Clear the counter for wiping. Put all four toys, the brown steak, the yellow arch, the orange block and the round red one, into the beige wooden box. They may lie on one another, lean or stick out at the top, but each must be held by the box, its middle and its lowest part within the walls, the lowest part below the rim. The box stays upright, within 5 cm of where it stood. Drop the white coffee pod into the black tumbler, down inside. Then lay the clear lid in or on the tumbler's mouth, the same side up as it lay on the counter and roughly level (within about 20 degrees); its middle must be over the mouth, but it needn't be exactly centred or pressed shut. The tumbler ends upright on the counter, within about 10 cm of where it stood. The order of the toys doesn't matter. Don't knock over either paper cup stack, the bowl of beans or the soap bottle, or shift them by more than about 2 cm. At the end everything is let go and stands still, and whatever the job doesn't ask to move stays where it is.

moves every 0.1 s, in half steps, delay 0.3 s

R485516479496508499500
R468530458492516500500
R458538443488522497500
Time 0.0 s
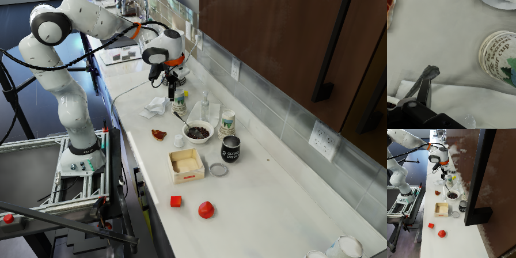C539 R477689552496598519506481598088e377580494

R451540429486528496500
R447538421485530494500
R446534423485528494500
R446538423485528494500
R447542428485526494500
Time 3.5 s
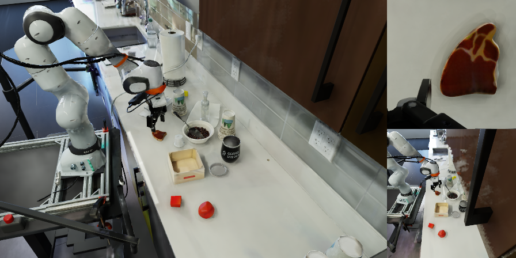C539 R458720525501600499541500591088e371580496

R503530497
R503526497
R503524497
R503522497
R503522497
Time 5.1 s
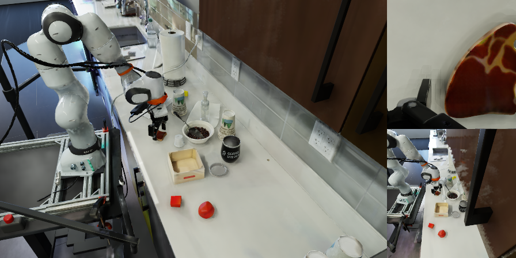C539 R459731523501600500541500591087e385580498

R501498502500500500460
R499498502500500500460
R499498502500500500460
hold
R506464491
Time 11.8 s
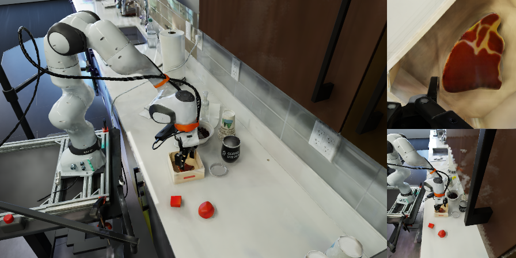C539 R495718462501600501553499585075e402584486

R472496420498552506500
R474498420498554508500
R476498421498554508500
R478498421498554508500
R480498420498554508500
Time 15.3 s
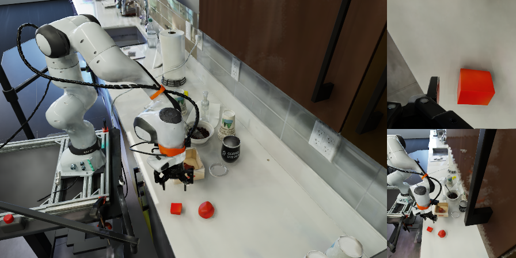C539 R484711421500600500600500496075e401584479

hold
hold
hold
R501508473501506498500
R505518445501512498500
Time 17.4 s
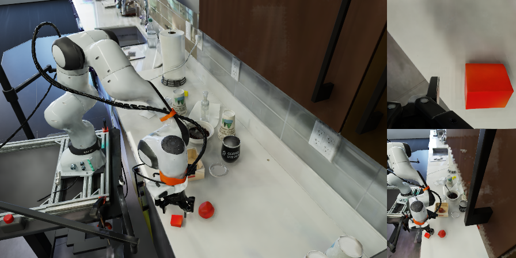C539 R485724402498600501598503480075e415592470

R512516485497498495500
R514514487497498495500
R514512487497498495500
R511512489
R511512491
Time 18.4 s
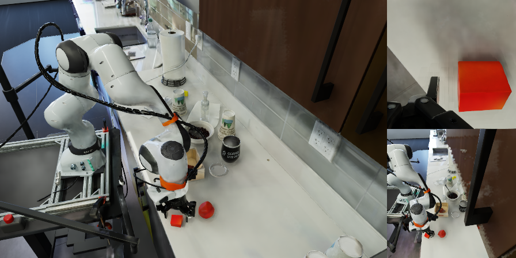C539 R487728400500600500598500480075e418594468

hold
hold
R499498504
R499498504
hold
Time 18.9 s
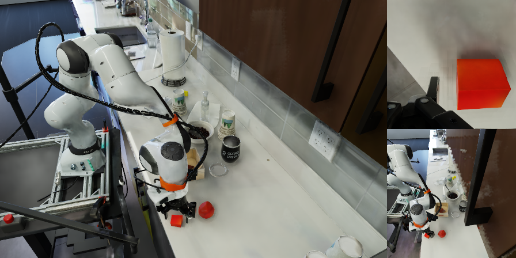C539 R487728399500600500598500480075e418594468

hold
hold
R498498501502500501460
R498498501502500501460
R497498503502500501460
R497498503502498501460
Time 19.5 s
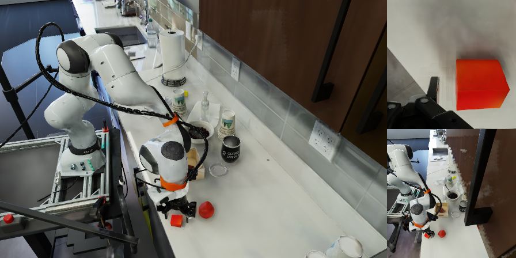C539 R487727399500600500598500480074e418594468

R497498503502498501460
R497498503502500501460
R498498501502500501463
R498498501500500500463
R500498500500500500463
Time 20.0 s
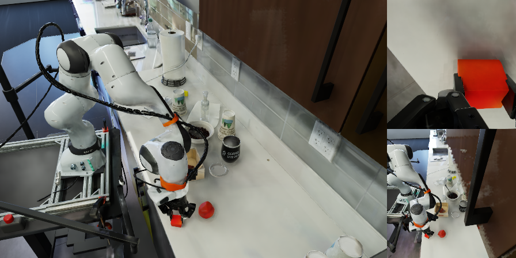C539 R487728399500600500598500480037e418594469

hold
R502464517500498500490
R502430532500494500490
R505422557500490500490
R504426578498486499490
R499446581498488501490
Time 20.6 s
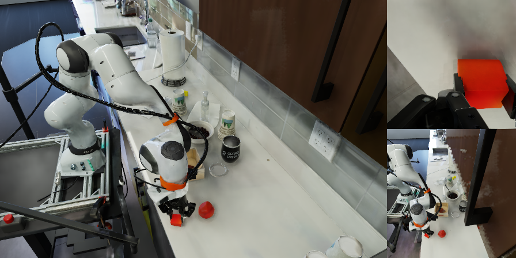C539 R487726400500600501598500481037e417594469

R493460587496488501490
R493466587495488503490
R493472581495490503490
R496468584496490501490
R497466586496490501490
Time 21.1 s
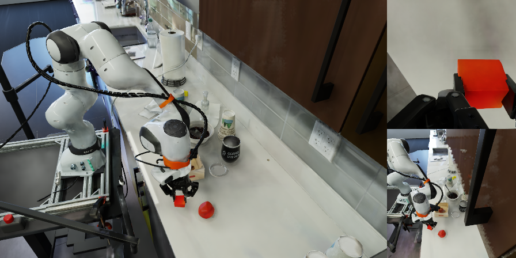C539 R490714413501600502600499490037e409588475

R497466580496490501490
R498468584496490501490
R499472589496488501490
R498476582496490501490
R500484585494488500490
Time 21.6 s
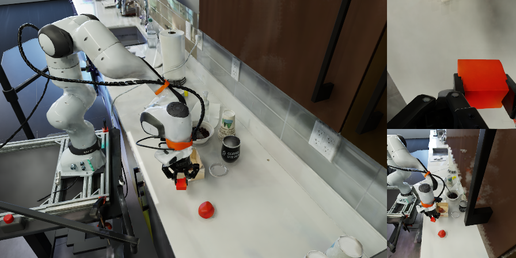C539 R491708428501600502600499499037e401584480

R501490587494488500490
R500496583494490500490
R502500585494488500490
R501500587494488500490
R503500580494490498490
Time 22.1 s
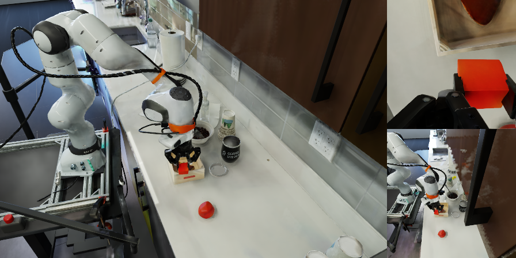C539 R492704444500600503600499509037e395582484

R505500582494488498490
R504500584494488498490
R506500578494490498490
R506524570494492498490
R505544557494494498490
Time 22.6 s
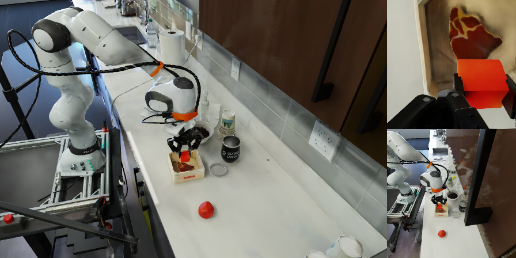C539 R493704461499600503598500519037e392581487

R505556543495494496490
R510562525495498496490
R511562511495500496490
R514558504495502496490
R516550502495504496490
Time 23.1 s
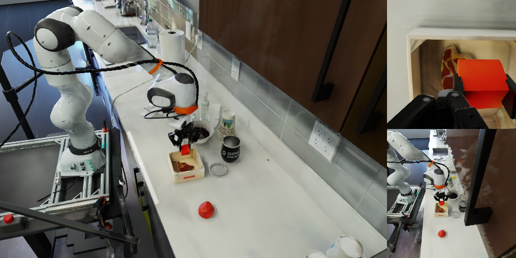C539 R493708473499600502596501527037e393581488

R515544504497504497490
R515538504497504497490
R515534504497504495490
R515532506497504495490
R513532506
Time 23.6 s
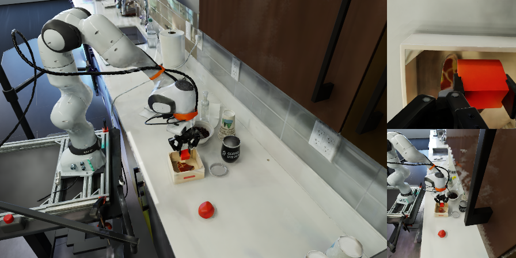C539 R492716474498600502596501527037e397582488

R512528508
R512524508
R514518508
R514516508
R514514508
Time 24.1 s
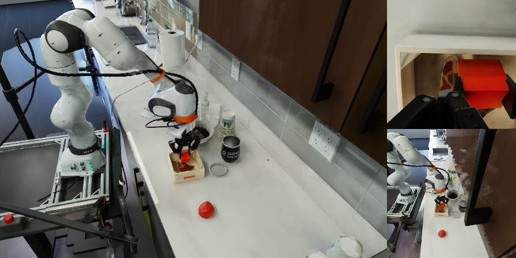C539 R492719473498600501596501527037e400583488

R514514508
R511512507
R507510506
R503504503
hold
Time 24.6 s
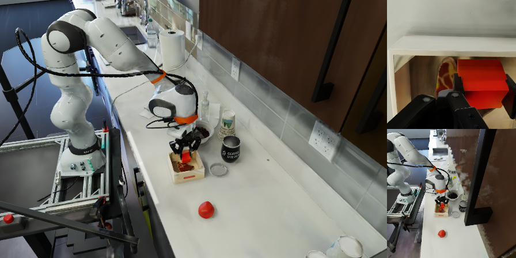C539 R494720474500600501596500526037e401583488

hold
hold
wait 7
R501496498500498500514
R499496498500498500514
R499498498500498500514
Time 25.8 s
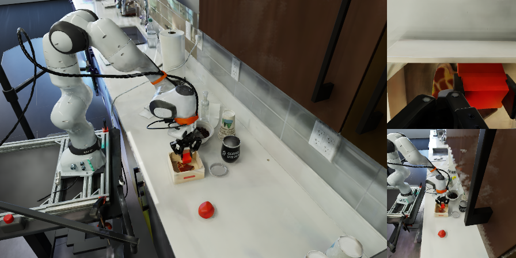C539 R494722475500600500597500525037e402584489

R499498498500498500508
hold
hold
hold
hold
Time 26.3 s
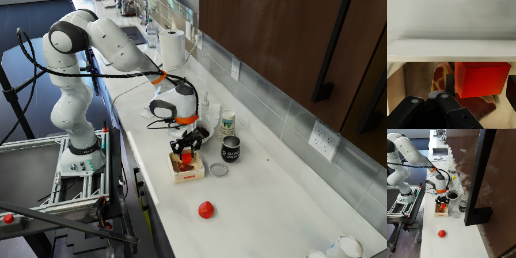C539 R494721475501600500597499525051e402583489

hold
hold
hold
hold
hold
hold
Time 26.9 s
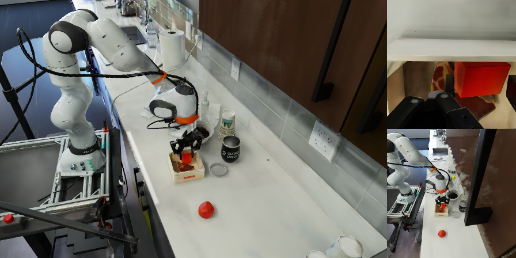C539 R495721475501600500597499526051e401583489

hold
R498462493
R501426488
R510420461
R519428437
R520452433
R523478423
R528496421499498504500
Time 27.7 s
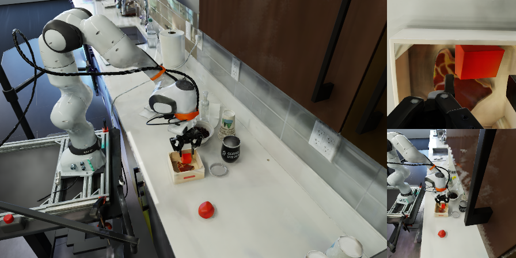C539 R495713472501600501597499526051e398582488

R531504425
R539510419
R543514416499496504500
R542514422
R544514421
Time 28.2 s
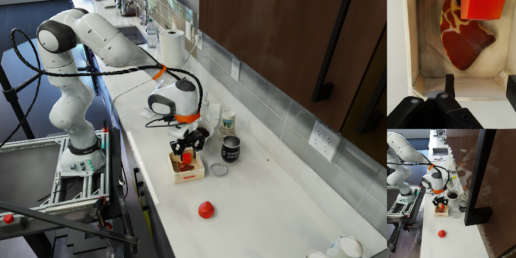C539 R497707457501600500596499526051e397582486

R545514419
R545514427
R546514423
R549514420504498501500
R547516426
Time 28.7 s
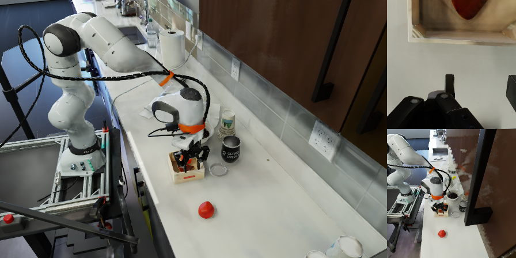C539 R501707441501600499596500528051e403584483

R548516422
R548516424
R547516428
R541518449
R540518459
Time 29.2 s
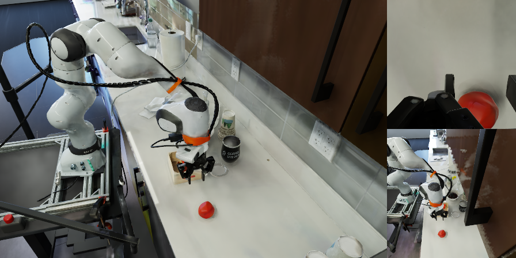C539 R505706426501600499596499529051e410588479

R538518467
R536518468502498501500
R533518470
R530518475
R529516479
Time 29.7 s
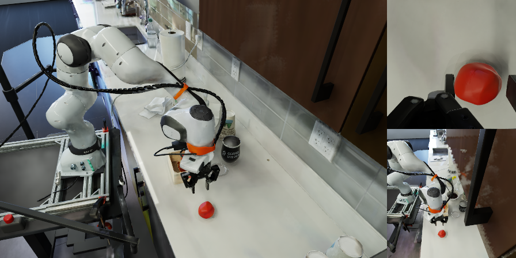C539 R509706416501600499596500529051e416591475

R528516481
R528516483
R528518483
R524518488
R522518494
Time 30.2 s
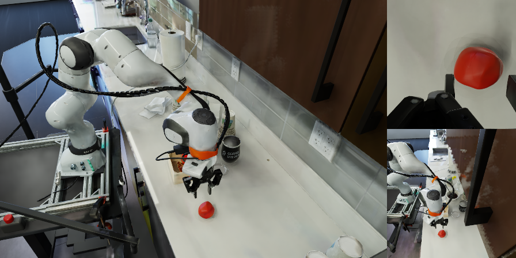C539 R510706411501600499595500530051e418593474

R521518498
R520518501
R520518501
R518516501
R514512502
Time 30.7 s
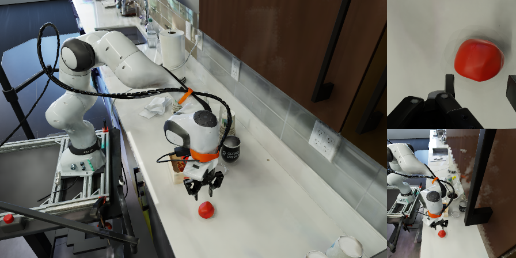C539 R511706409500600499595500530051e420594473

R508506502
R503500503
R501496504
R499496504
R498496506
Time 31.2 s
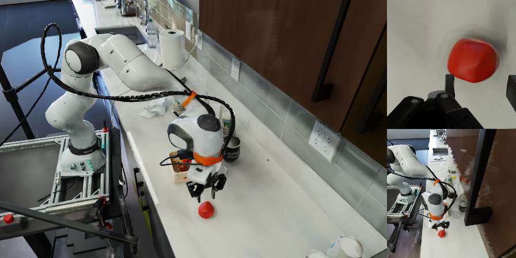C539 R513709408500600500595500530051e423596472

R498498506
R496498505
R497498503
R495498503
R495498503
R495498503
R497506503500484500536
R497516503500470500536
R497524503500458500532
R498532501500452500523
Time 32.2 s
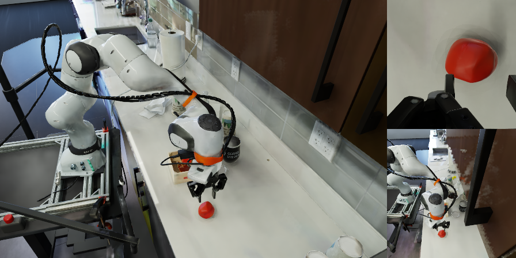C539 R514709409500600500595500531053e423596472

R499536496500450500514
R503538490499450498505
R506542485497450497500
R506544485497448497500
R506544485497448497500
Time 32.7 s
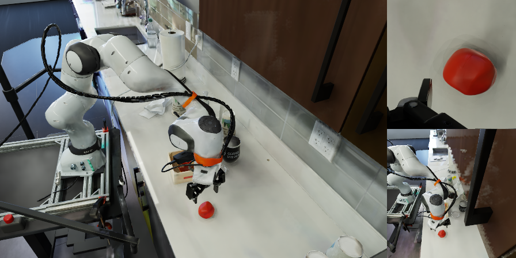C539 R513711411499600502584500555087e423596471

R507544483497448497500
R507544483494460498500
R507544483494470498500
R507542483494480498500
R505540483494484498500
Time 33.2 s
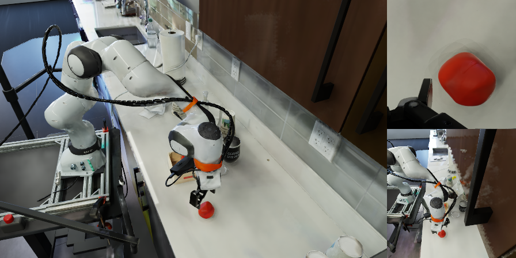C539 R513717412499600503562498578087e424598470

R505536481494488498500
R503534480494490498500
R505532481494490498500
R505532483494490498500
R505526483494492498500
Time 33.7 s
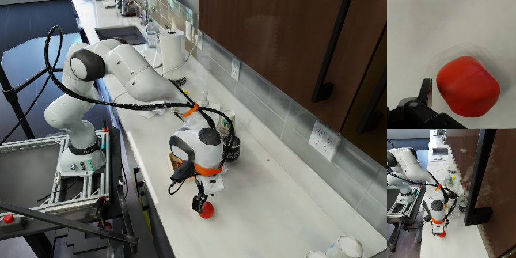C539 R513722412499600503553498585087e426600468

R505520483494494498500
R503516482494496498500
R503512482494496498500
R502512486
R503508490
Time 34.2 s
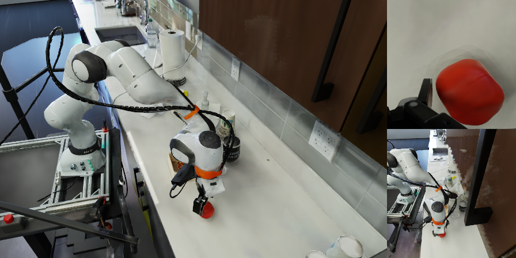C539 R514725412499600502550498587087e427601468

R501504496
hold
hold
hold
R500498500500502500460
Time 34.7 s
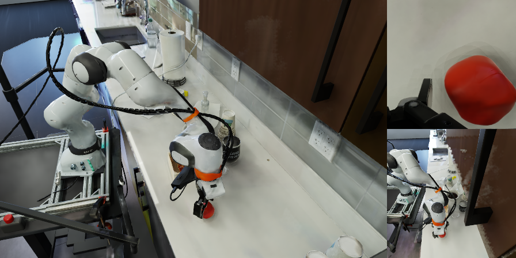C539 R514727409499600500548500588087e428602467

R500498500500502500460
R500498500500502500460
R500498500500502500460
R500498500500502500460
R500496500500502500460
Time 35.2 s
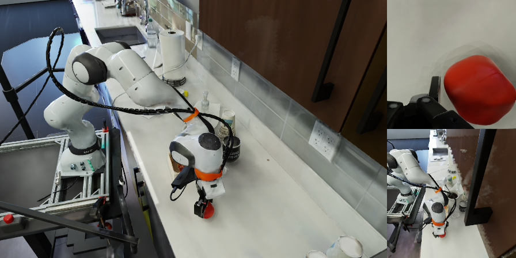C539 R514727409500600500548500588069e428602467

R500498500500502500460
R500498500500502500460
R500498500500502500460
hold
R496464515500508500490
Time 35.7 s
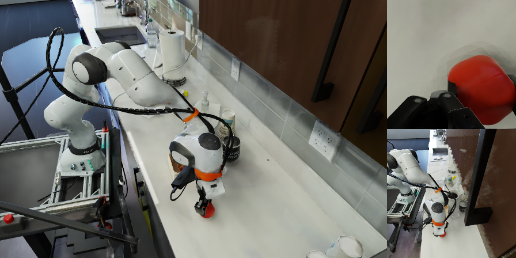C539 R514727409500600500548500588047e428602467

R490430530500514500490
R480420557500522500490
R467422582501530502490
R456440585501528502490
R449452590501532504490
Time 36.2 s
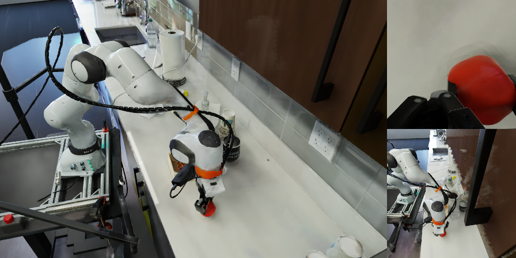C539 R515723410501600500553500585047e426600468

R444458591501534504490
R447462581501532504490
R448460585501532504490
R447458587501534504490
R449460581501532504490
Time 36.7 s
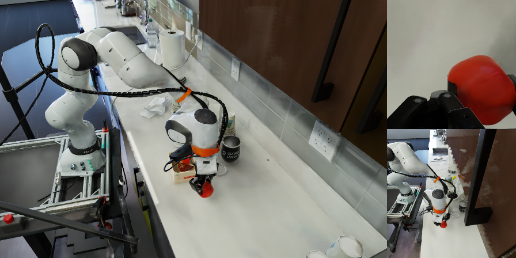C539 R512713424501600500569499572047e418592475

R448464585501534502490
R445468589499536502490
R447474581499532502490
R448482585499532502490
R449490590501536502490
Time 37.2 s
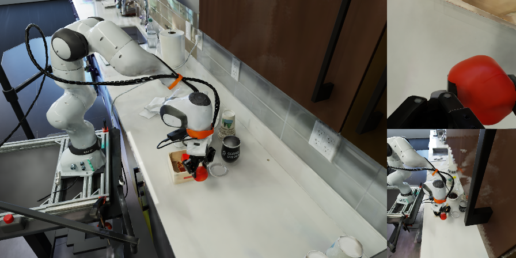C539 R507706439501600500583499556047e409587481

R455496581501532502490
R459520574499528502490
R465540561500524500490
R471550552498520499490
R478554535498514499490
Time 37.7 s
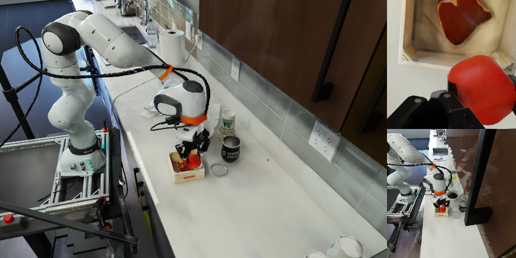C539 R501704453500600501593500536047e400583485

R486548521500506500490
R493544511
R496540505
R499536504
R501534504
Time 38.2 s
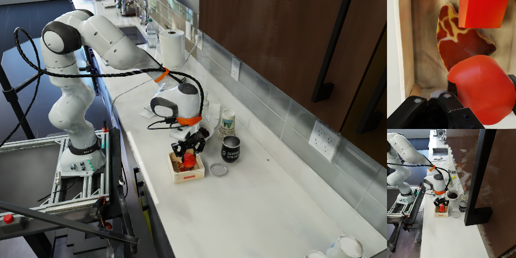C539 R497712461500600500597500526047e400583486

R500530506
R500528506
R500528506
R500524506
R500518508
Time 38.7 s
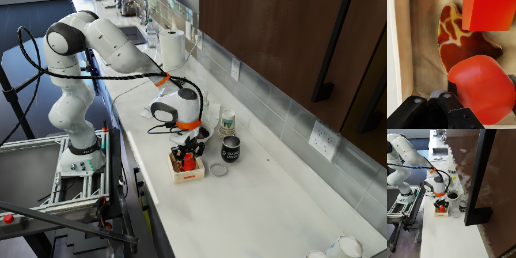C539 R497717460500600500597500526047e403584486

R500514508
R500510508
R500508508
R500508508
R502508509
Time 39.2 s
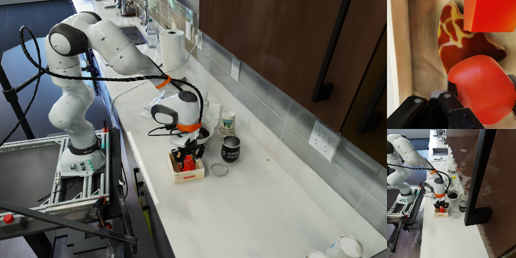C539 R497720460500600500597501526047e405585486

R500506506
R501504504
hold
hold
hold
hold
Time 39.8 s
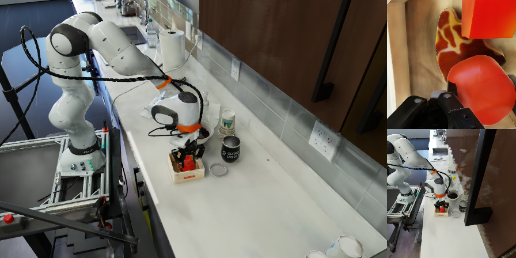C539 R497721462500600500597500525047e405585486

hold
hold
hold
hold
hold
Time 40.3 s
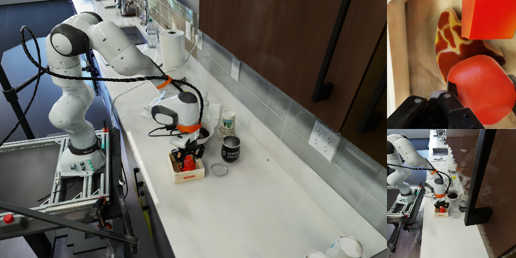C539 R497721462500600501597500526047e405585486

R500498500500502500519
R500498500500502500519
R500498500500500500519
R500498500498500499512
hold
hold
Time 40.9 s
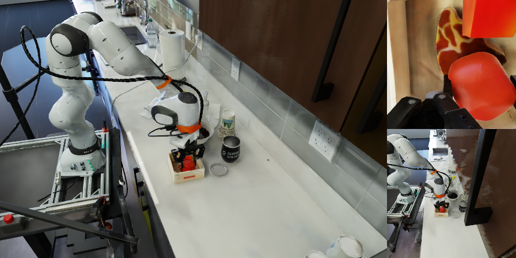C539 R497721461500600501597500526059e405585486

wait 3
R498458506500498500500
R497418512500496500500
R494408538500484500500
R490412561499474502500
R487434571499470502500
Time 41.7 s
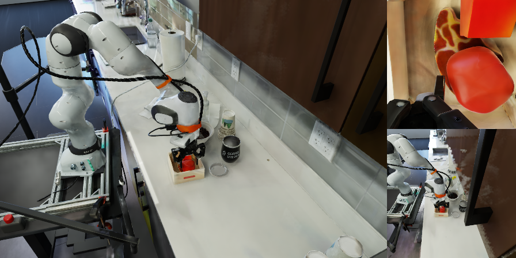C539 R497719462501600501596499527066e404584486

R484456581499464504500
R481472586499460504500
R479480577499462504500
R478480579499460504500
R478478581499458504500
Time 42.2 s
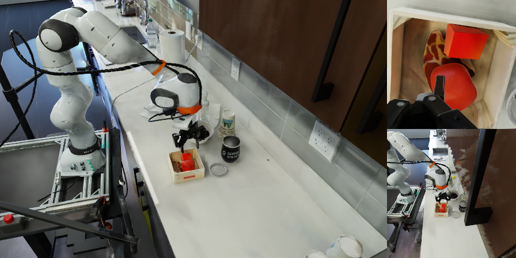C539 R498707473502600501591498540066e395582489

R480478575499460504500
R480476580499460504500
R480476582499458504500
R481478576499462504500
R483476578499460504500
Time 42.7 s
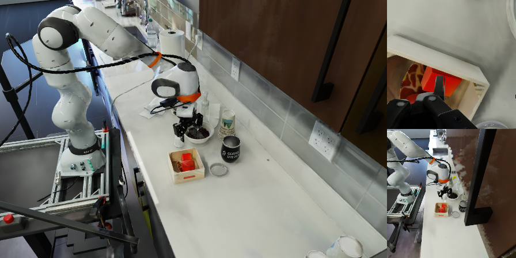C539 R497704489502600501579498561066e391581491

R484476583499458504500
R486476575499462504500
R487474579499460504500
R490472584499458504500
R492474576499462504500
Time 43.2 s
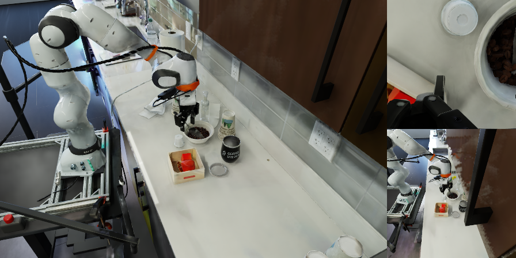C539 R495701504501600500563499578066e389581493

R493474581499460504500
R491474585501458504500
R494476577501462504500
R492476583501462504500
R493476587501460504500
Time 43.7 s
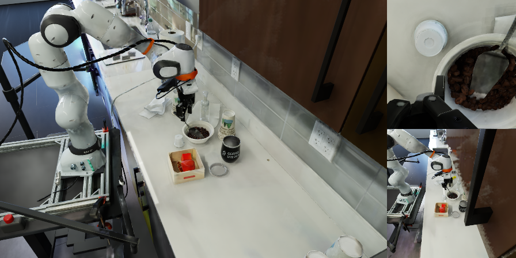C539 R494698520502600500543499591066e387580495

R494478581500462506500
R495480588500460506500
R498482591500458506500
R500486585500462506500
R501488589500460506500
